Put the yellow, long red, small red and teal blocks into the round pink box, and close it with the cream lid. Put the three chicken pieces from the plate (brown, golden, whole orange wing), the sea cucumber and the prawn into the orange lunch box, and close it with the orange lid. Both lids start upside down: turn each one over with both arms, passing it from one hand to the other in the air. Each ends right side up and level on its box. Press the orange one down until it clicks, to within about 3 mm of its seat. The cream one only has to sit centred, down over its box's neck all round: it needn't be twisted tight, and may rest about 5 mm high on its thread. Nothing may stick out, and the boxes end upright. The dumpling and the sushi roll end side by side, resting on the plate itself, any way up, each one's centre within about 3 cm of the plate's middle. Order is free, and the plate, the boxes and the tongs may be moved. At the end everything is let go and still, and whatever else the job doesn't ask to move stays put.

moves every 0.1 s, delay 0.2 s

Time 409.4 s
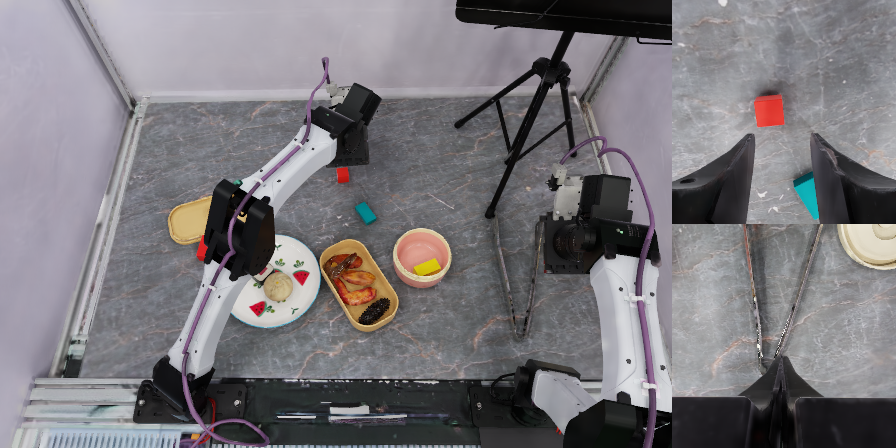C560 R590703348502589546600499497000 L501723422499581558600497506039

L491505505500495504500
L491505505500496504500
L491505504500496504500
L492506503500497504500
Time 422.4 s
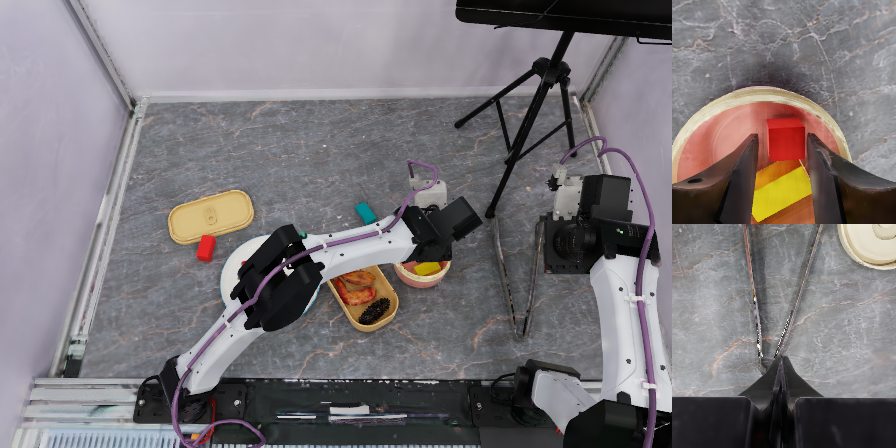C560 R590703348502589546600499497000 L543733372513580558599487495033

L502498502
L502499501
L500485501
L500470501
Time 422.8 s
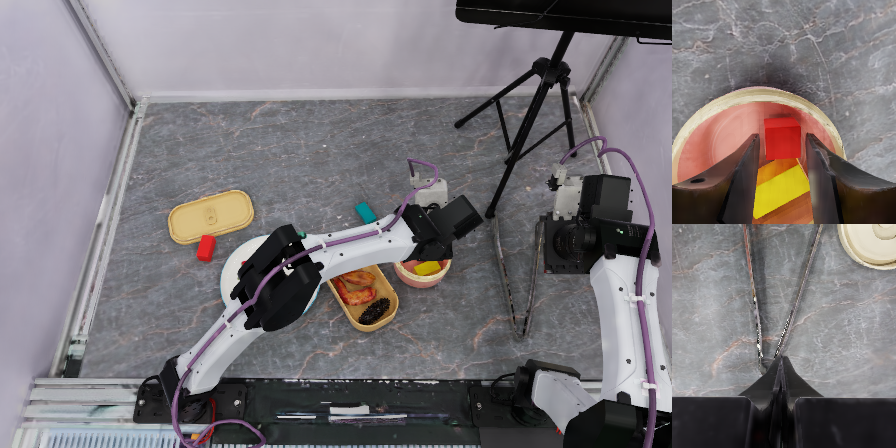C560 R590703348502589546600499497000 L543732372514580558599486496032

L495450502
L489439501
L468445499497500505500
L450449498496501507500
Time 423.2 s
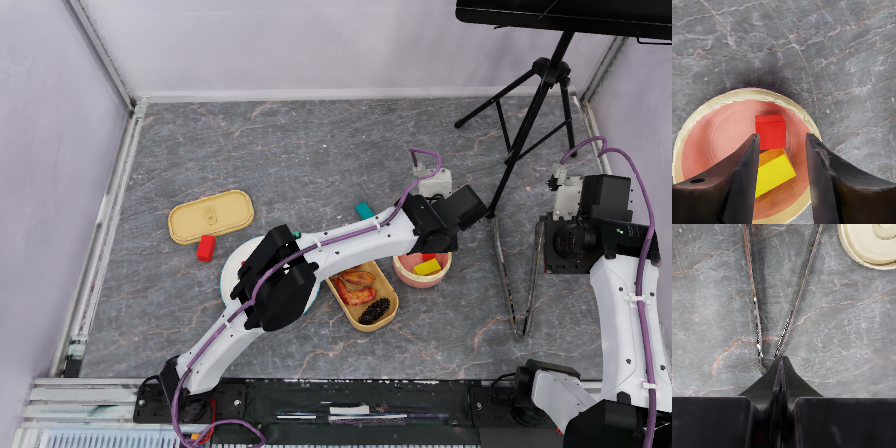C560 R590703348502589546600499497000 L545724373515579559599485496032

L438465498495501508508
L436476499495502507508
L441489496495503506507
L448500495494505506500
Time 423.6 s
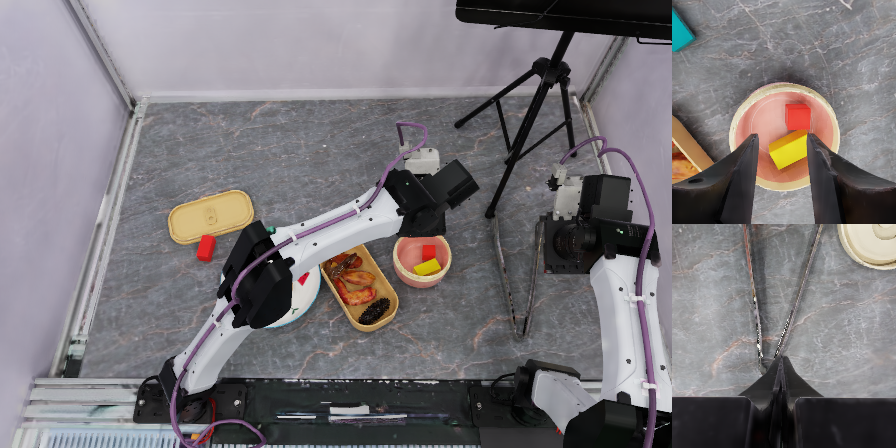C560 R590703348502589546600499497000 L534712374510582557599489498036

L452505495495505505500
L455503497496505504500
L456499499497505502500
L457496501498505500500
